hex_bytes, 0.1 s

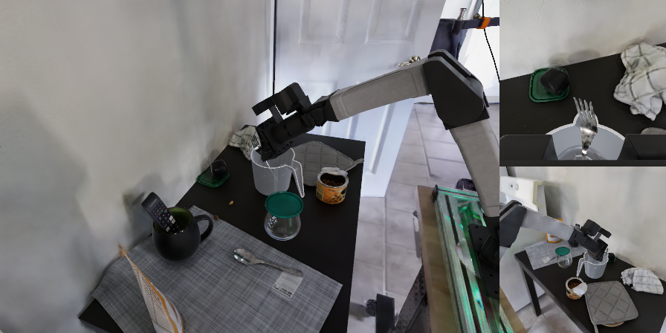R 36 459 710, -61 63 48, 62 -1 79, 20. Camera 558, -2 57 82, 100 3 0

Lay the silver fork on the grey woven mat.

8038037FB800800800B9C
